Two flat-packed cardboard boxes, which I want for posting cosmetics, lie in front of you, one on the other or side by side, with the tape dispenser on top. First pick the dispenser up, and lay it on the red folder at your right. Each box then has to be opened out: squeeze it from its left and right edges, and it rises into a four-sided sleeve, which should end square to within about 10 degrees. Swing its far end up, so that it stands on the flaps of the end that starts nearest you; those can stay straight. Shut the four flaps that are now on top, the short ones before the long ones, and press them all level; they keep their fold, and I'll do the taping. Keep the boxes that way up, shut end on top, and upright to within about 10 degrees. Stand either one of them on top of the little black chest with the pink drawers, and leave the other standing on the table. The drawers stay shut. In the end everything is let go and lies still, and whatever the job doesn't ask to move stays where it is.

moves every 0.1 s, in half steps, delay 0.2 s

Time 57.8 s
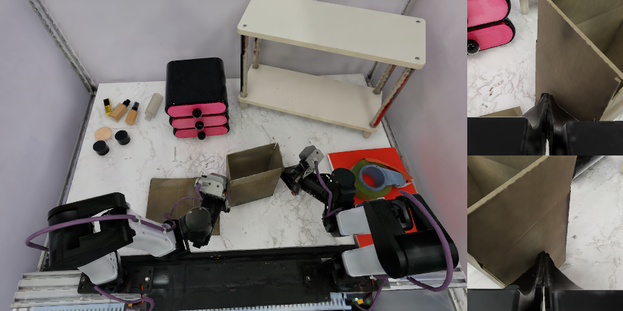C560 R522689343423508563564507577000 L486685335533506594594498467000

R549492527487508495500 L449516495482498502500
R556490539481514490500 L441526498472494505500
R548488541462512486500 L440530504452494507500
R542496534444512481500 L440536508436494506500
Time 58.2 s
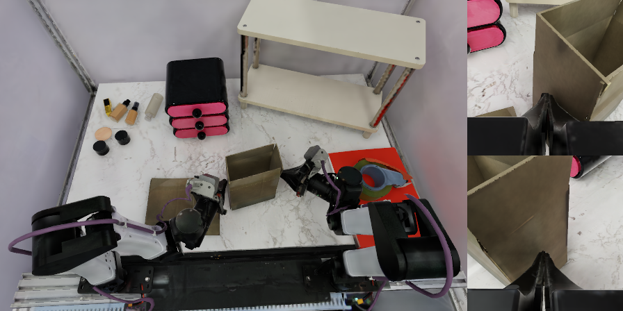C560 R524687342420509559560510580000 L485681333540504592591489461000

R532512519419510478500 L450536507418498506500
R527530505403510473500 L466536501404504504500
R523540492391508471500 L471546495392508505500
R522542484382508468500 L468552485384510504500
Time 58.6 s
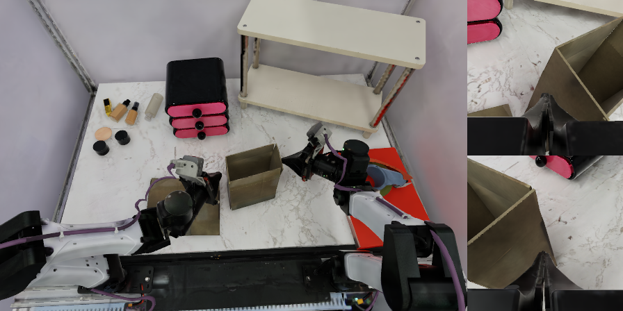C560 R526680348419521555558519579000 L482672335543517589588470462000

R522542476380506464500 L467548475382512502500
R523538466379504460500 L468542465381512498500
R528536459408504465500 L470560459406510505500
R533534452439506470500 L470572457431506511500
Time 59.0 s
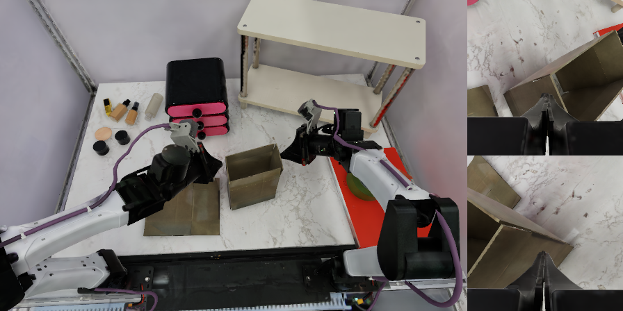C560 R525679352420548536558547566000 L483665339553545572581448473000

R537532450463506476500 L470574457453502517500
R535522468480506478500 L469558475470496517500
R533516485490506479500 L469548491479492516500
R531512493494506480500 L470540501485490516500
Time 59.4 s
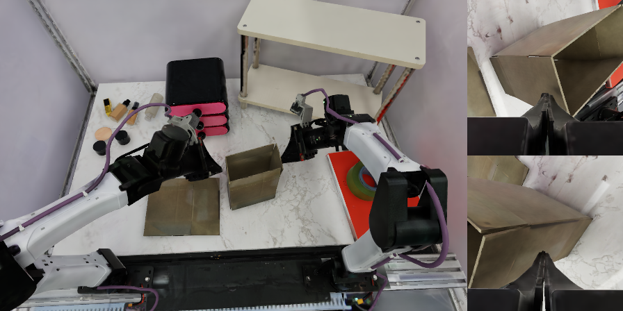C560 R525681348423561519561561551000 L483667334559561553578440482000

R528510497496506482500 L472534503487490513500
R522504502499504486500 L476524504493492511500
R515500505501504490500 L484512504497494508500
R511498507503502494500 L492504503
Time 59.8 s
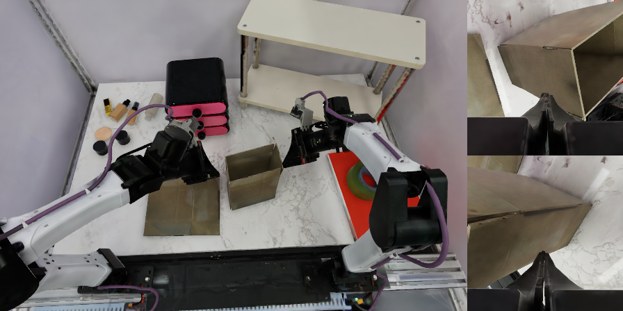C560 R527683345426566516564560548000 L480672333555567549581442488000

R507498505 L496500504
R502498504 L501496506
R500496504 L502496504
R498496502 L502496504
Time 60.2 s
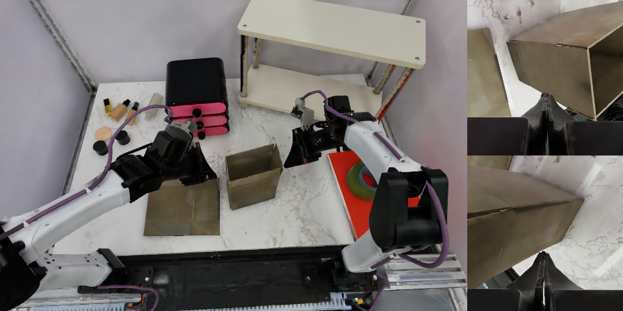C560 R528684346429569517567557547000 L479673333553570549583445490000

R498496502
R498496502
R498496502
R498496502
R498496502
hold
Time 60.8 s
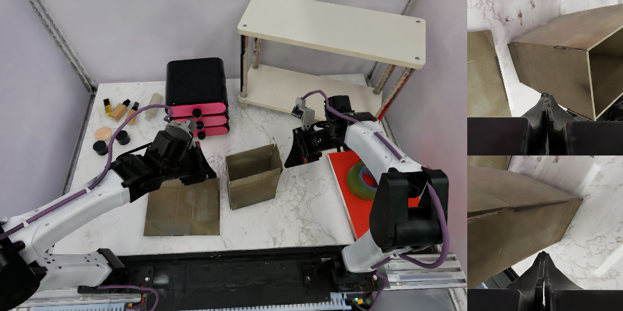C560 R529684346430569517567557547000 L478673333552570549583445491000

hold
hold
hold
hold
hold
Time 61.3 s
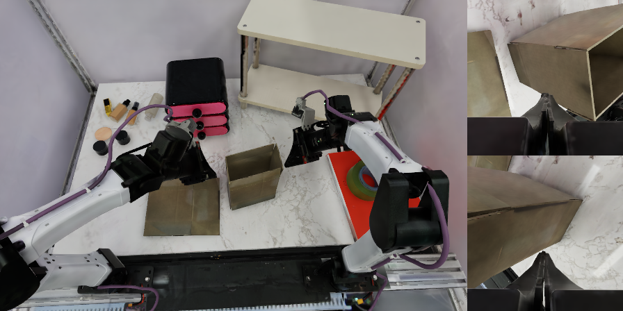C560 R529683346430569517567557548000 L479673333552570549583445490000

hold
hold
hold
R481500494498498502500 L514502497500498500500
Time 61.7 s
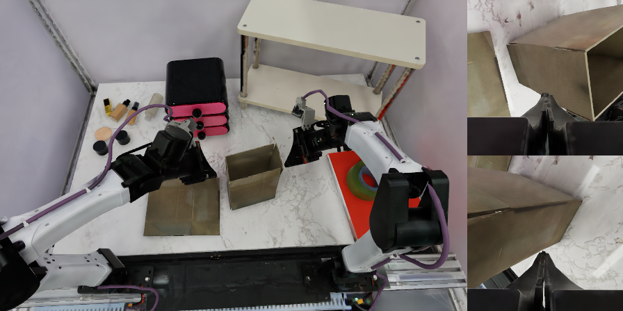C560 R529683346430569518567557548000 L479673333552569550583444490000

R465500487498496502500 L526502495
R456500484498494502500 L540502500500496498500
R452500479496494502500 L551500503500494496500
R464504479494496503500 L556500513502494496500
R476506480492500503500 L560500518504494496500
R486510481490502501500 L552504519502494496500
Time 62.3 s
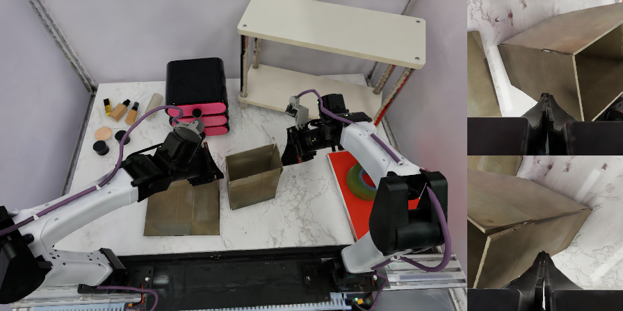C560 R524682346428567517565556552000 L484674333552570549583444491000

R488512481490502501500 L546506516502496496500
R487514475488500501500 L541510510500498496500
R485516471486498503500 L537520504500498498500
R483516468484498504500 L528532499498498500500
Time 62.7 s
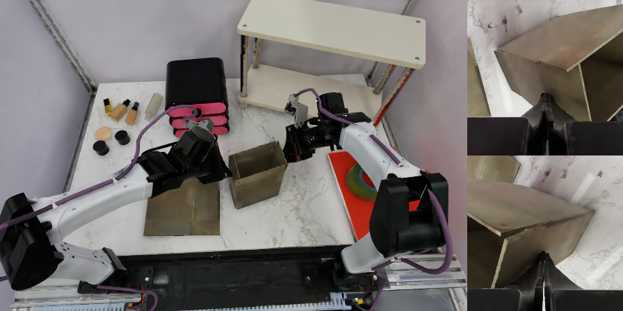C560 R524681348430568521567553552000 L489676335549571551584447493000

R481518466482496506500 L522540496496500502500
R478516462480496506500 L520536494
R476516460481494508500 L517532492
R474516458481494508500 L515520492
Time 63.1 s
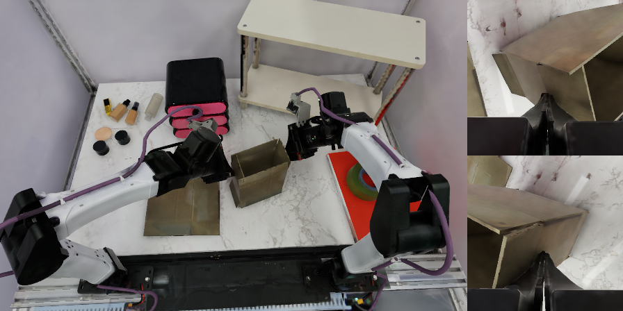C560 R526681349431569524569551552000 L491677336548571551585448494000

R472516459481492508500 L515508492
R476516458481492508500 L516478494498502496500
R478516460481492508500 L516448496501502492500
R499510466481492508500 L497436490503502490500
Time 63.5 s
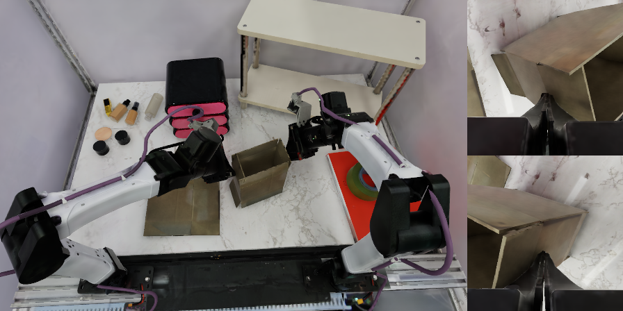C560 R526681350432569524569550552000 L491677337547572551585448494000

R519506472481492508500 L479430486505500489500
R526488475481494508500 L449452477505502489500
R529474485484494506500 L427478469501502494500
R519478488488496501500 L423510470
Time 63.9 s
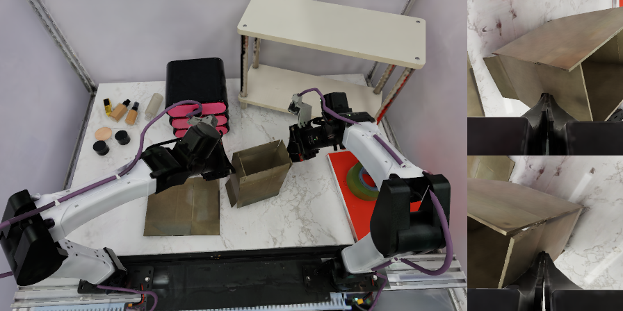C560 R527681348430568521567553551000 L491671336549570552584446493000

R506482483486494501500 L433550473494502505500
R500492478484494500500 L453568473493506507500
R498494480484496500500 L461572476495506507500
R496500482486498499500 L478556484498506504500
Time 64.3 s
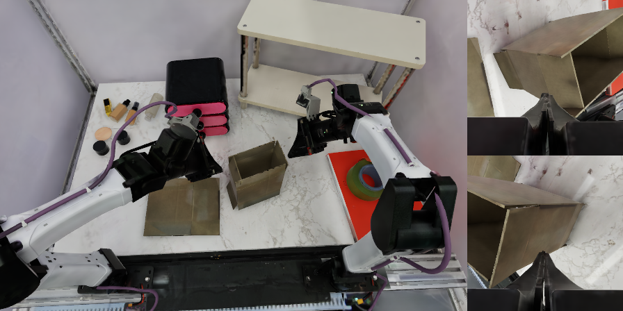C560 R530674349429567521566554552000 L482669334551567554582443494000

R496506484486498499500 L491538493
R494510484488498499500 L500528496504504500500
R495510486488498499500 L500530496
R493510489490498499500 L497532494
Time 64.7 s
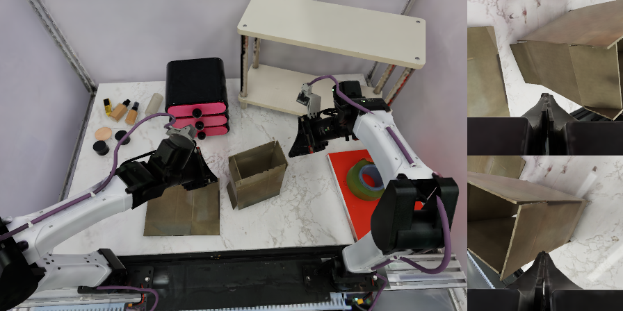C560 R530672348429567519566555552000 L479677332550569552583444495000

R495508488490498499500 L497536492
R493508489490498499500 L497540492
R495508490490500499500 L497542490498504504500
R495508490490500501500 L497538490496504504500
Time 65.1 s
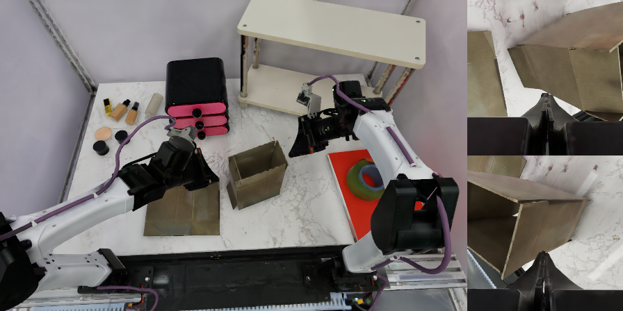C560 R530672348429567519566555551000 L480679333551567553582443493000

R495508490490500499500 L495530488496504504500
R495510490490498499500 L495524488498504504500
R495508490490498499500 L495522488498504504500
R495508492492500501500 L493522487498504504500
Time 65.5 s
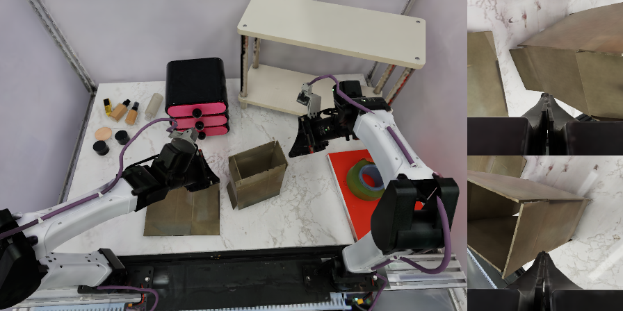C560 R530671347429567519566555551000 L480681333551568553582443494000

R495510494494500501500 L493522487496504504500
R498506496 L493520487496504504500
R498506496 L497510490
R500506498 L499504494
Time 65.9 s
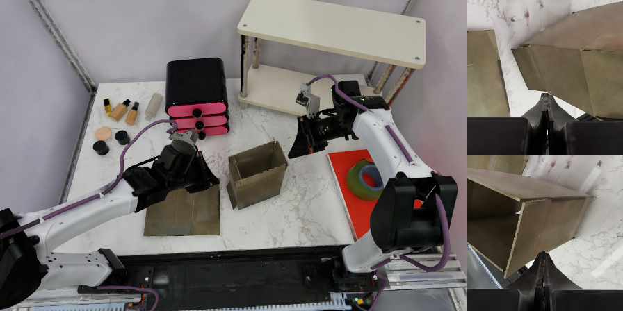C560 R530672347429568517565557550000 L480683333551568552582443494000

R500506498 L500502496
R500506498
R500504498
R500504498
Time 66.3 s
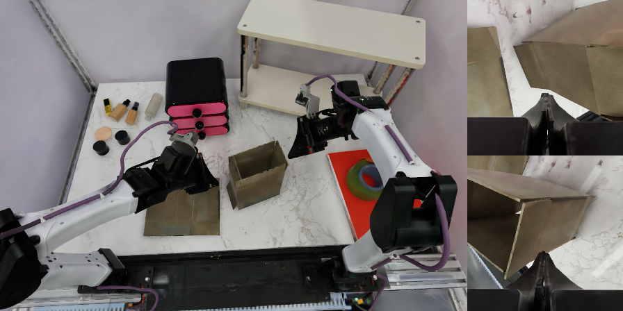C560 R530672347428568516565557550000 L479684332551569551583444493000

R500504498
hold
hold
hold
hold
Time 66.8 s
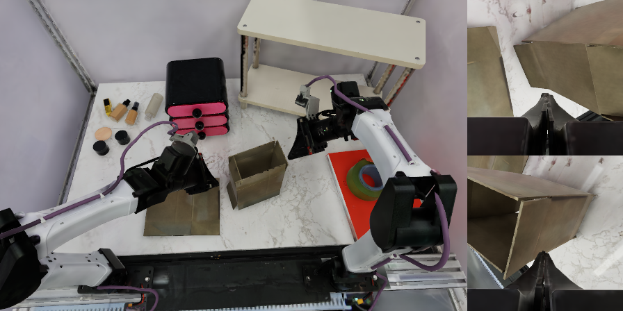C560 R530672346429568516566557549000 L479684332551569551583444493000

R493494507502494500500 L523498506500494500500
R485488514502488500500 L546496514500488500500
R475484513500486500500 L558494520500484500500
R469476511502484502500 L563482532502482496500
R464476498504488502500 L546470536505482491500
R461480488504492504500 L532466535507484489500
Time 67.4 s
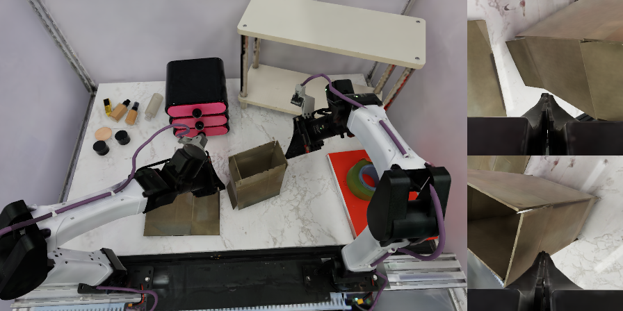C560 R527673347428568512564559550000 L485686330550571549584446493000

R462488486502494502500 L519468530507486491500
R463492488 L517472526507488491500
R466502485502500500500 L515474525505490491500
R468508485504502498500 L515476525505490493500
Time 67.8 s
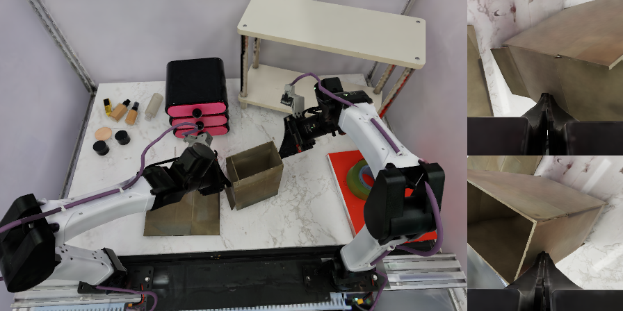C560 R522672346427568508561559553000 L488685332549570552584445496000

R475518486504504496500 L512480523503490494500
R481526492505504493500 L510482521504492496500
R492528499507504491500 L508484519504492496500
R499528506507506489500 L508484519504492496500
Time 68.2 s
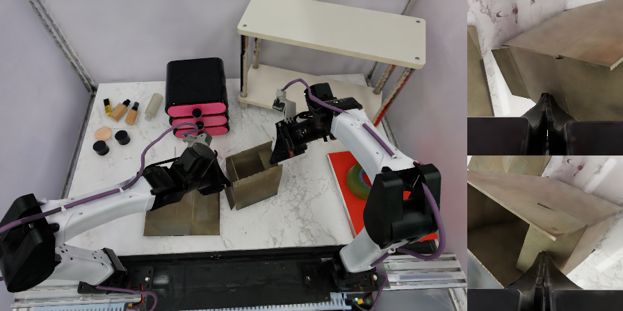C560 R516675343426567506559561553000 L488685332548571552584446496000

R505524508507504487500 L508484517504492496500
R509524507507504487500 L508484517504492496500
R511510509507502487500 L508484517504492496500
R513498509507502487500 L508484517504492496500
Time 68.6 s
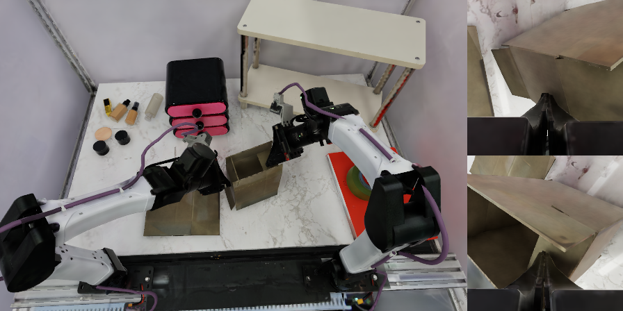C560 R514676343425566507559562552000 L488685332548571552584446497000

R515472511507502489500 L504484516504492496500
R518446514509502491500 L499484514504494496500
R538436522509502493500 L480480504504494498500
R557438528510500495500 L461476494
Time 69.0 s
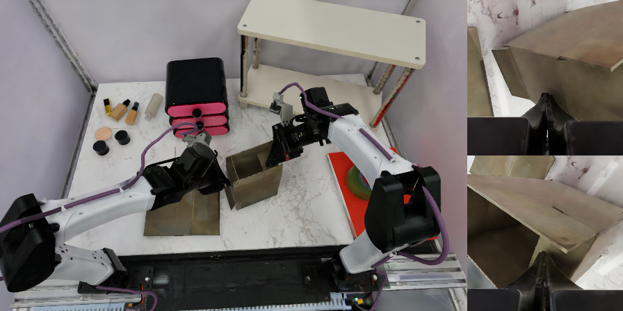C560 R514675343426566507560561552000 L488685333547570553584446498000

R579472530505500493500 L453460491
R593504529501500494500 L449456489
R576518519500496496500 L459472490
R555530511502494498500 L471480491495500507500
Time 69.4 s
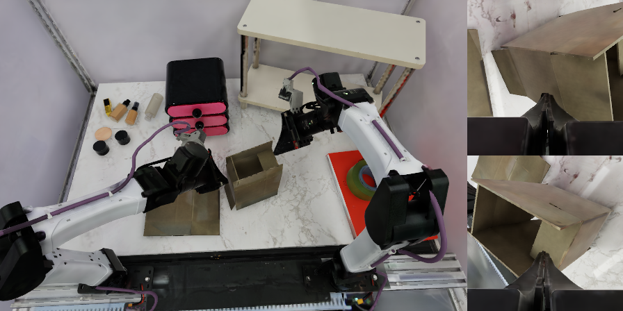C560 R521668348427567511562559553000 L485679332549567556582442497000

R537528510508492499500 L481478494495502507500
R527528511510492499500 L488468499
R519534506508494499500 L492468501
R513536505506496499500 L492478501
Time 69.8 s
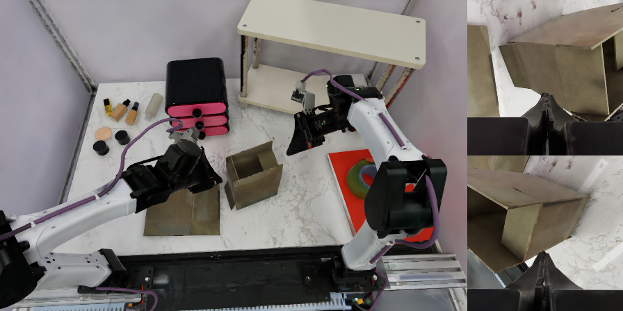C560 R529673350428568510562559551000 L482676331547568556583444499000

R505532506506496499500 L492484499
R503524508508498501500 L492488499
R501520510508498501500 L494486501
R501520508508498501500 L496486500
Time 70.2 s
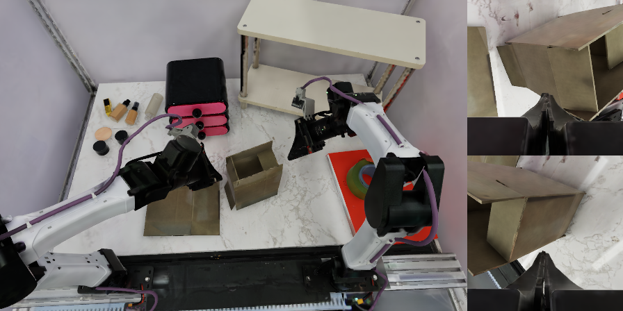C560 R530678349428568509562559552000 L482673331547569555583444499000

R501516508506498499500 L496484502
R501516508506498499500 L496486502
R501512508 L496490500
R503508508 L496492500
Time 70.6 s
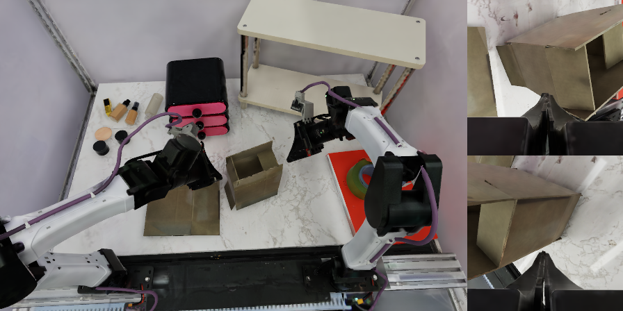C560 R530682349427568509562559552000 L482672332547569556583444499000

R503504506 L494494501
R503502506 L496494500
R502502504 L496494500
R502502504 L496494500
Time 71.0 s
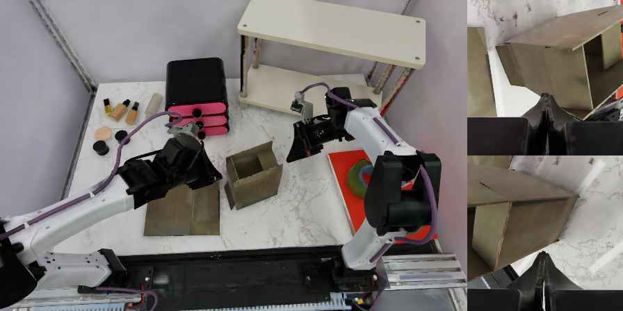C560 R530683350427568510562558553000 L482672332547569556583444499000

R502502504 L496498500
R502502502
hold
hold
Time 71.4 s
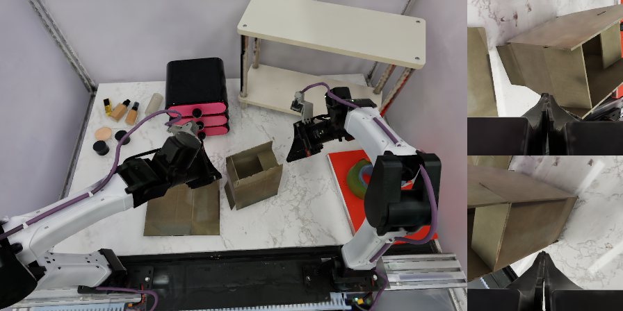C560 R530683350427568510562558553000 L482671332547569555583445499000

hold
hold
R485500493 L511498505
R466500485 L519498508
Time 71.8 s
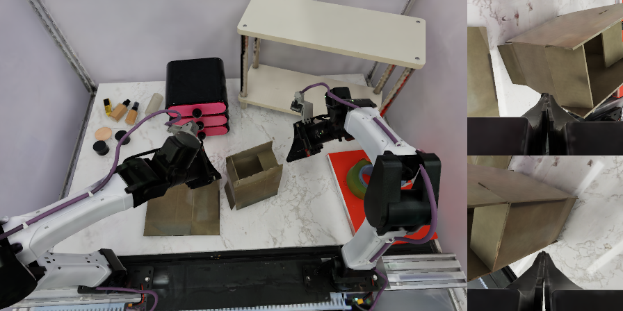C560 R530683350427568510561558554000 L482671332547569555583445498000

R456498480 L531496513
R452488481500504502500 L540500514500500498500
R467476489504506502500 L547504511
R480472498504508502500 L551502511500500496500
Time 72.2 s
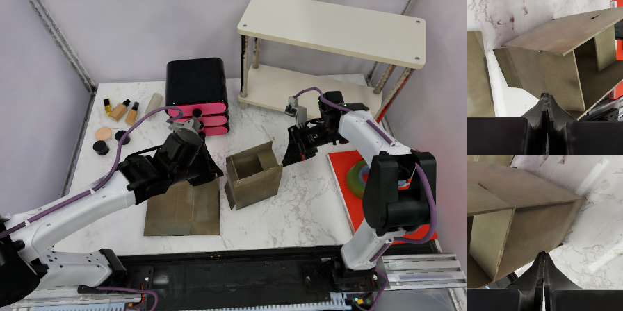C560 R526686347427568507560559554000 L484670333547569555583444498000

R490476501504506502500 L553504511
R494482501 L552508513500498496500
R496484500 L544520514500496498500
R498486500 L539528512498496500500
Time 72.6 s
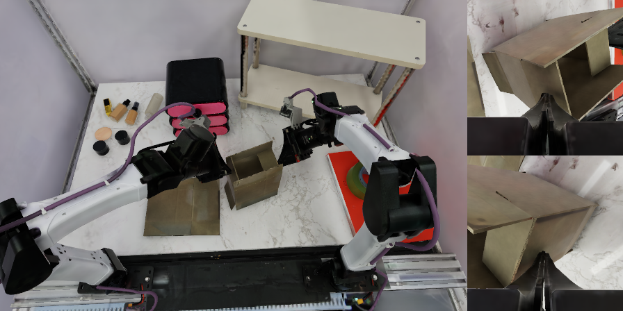C560 R523684346426567508560559554000 L489671335548570553583445497000

R500486500502504498500 L533542509498496502500
R502488502504504498500 L527552505496496504500
R504490504504504498500 L518552502496496504500
R504490504504504496500 L514552499497494506500
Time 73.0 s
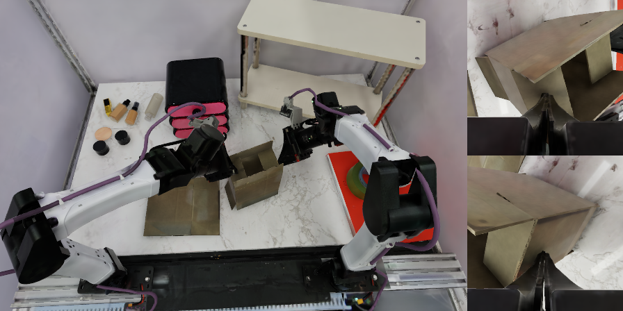C560 R523684347426567508560559554000 L493674336547571552584446497000

R504490504504504496500 L508544497498494504500
R504490502504504498500 L503540494497496506500
R504490504504504498500 L501524494496496504500
R506490503 L499508494498496502500
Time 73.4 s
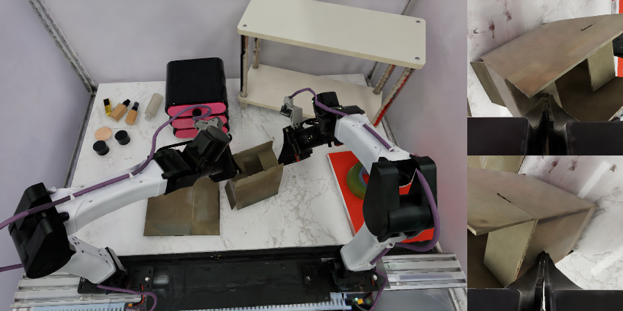C560 R523684347426567509560559554000 L496676338547571553584446497000

R511488505 L502476496500496500500
R513488507 L502444498502496496500
R533472513504504496500 L498416500504496496500
R552456521506504495500 L492404499504498496500
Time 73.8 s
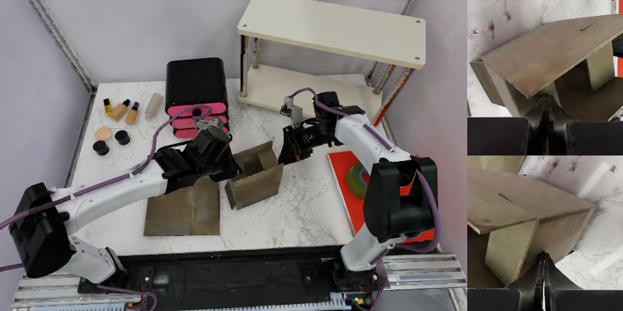C560 R523684347426567509560559554000 L496675338547571553584446497000

R560418514521510490500 L487420507500510498500
R554394501535514486500 L482440520498522500500
R527386465548520479514 L486470540496536504500
R509380445558528476508 L495498547497548506500
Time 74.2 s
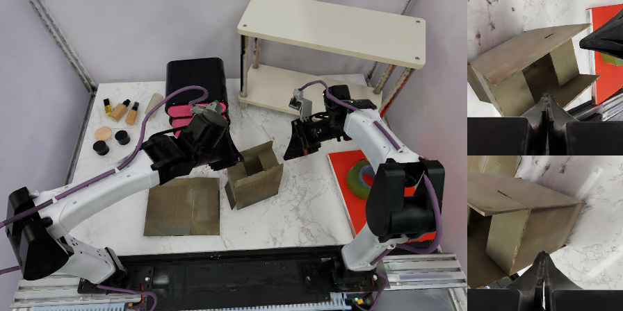C560 R529678350428567515563556554000 L497660340551567554582443494000

R480418422562540476528 L515528551495558509500
R458450418564550480519 L523548550495562509500
R448482427563558484536 L527552546495560507500
R450486445565568489521 L526548542496558502500
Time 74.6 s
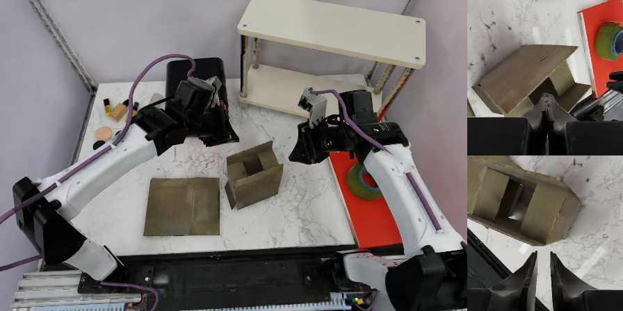C560 R527661337437565542572530562020 L495656352558567546580443481000

R457500468564576496527 L523546530498548500500
R462514480564584502514 L518548522498540498500
R484514504551578503510 L512538503496528498500
R502498516543568508500 L512524495496518498500
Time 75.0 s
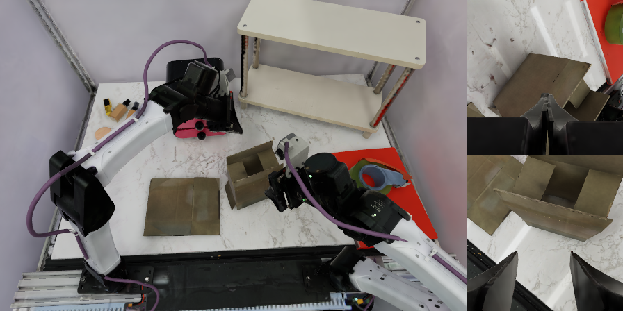C560 R515662318445555563578508562056 L497662361566568531575445464000

R515478531535556513500 L509510489498512498500
R527466546526548516500 L509504491498508498500
R524470542517536512500 L507504491498506498500
R517478528513524509500 L507506491496506498500
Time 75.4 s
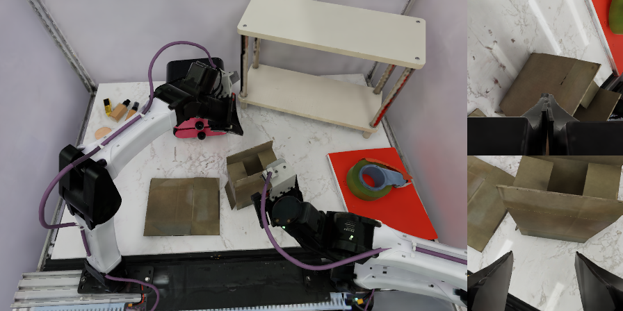C560 R511667315459546579588498548061 L498666362568569526572445458000

R514484523509520505500 L507508491
R512486519509516505500 L505508493
R510490517506514503500 L504508496
R507492511504510502500 L502506498
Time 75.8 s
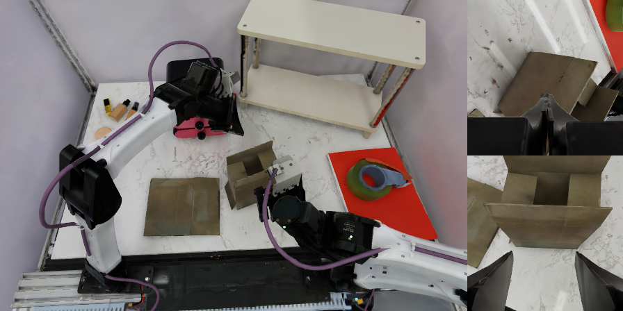C560 R512665318464541584592499540061 L498665362569568524571444457000

R505498508
hold
hold
hold
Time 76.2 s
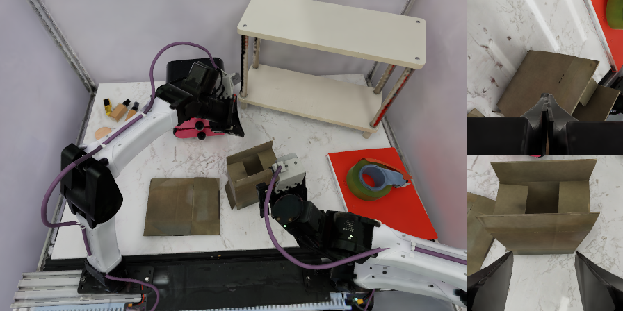C560 R514663320468538587594500535061 L499666361569568523570443457000

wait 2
R496530502 L504506500
R494558505 L508512499502498500500
R495572507 L508516499
R491582509500494500500 L510522499
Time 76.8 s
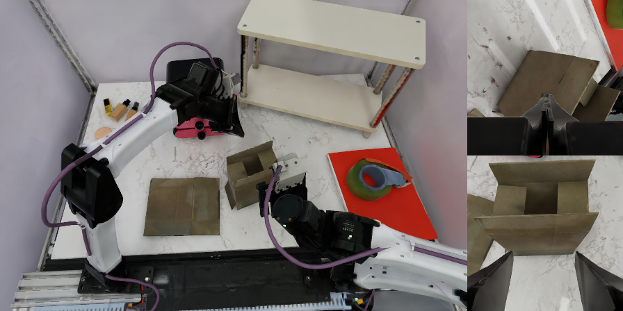C560 R514665320468538587594500534061 L499666361569569523570443457000

R483576514500492504500 L510530497
R481558510501490506500 L510528497
R472534521503490506500 L513522489
R463510534503490508500 L514518481500492500500
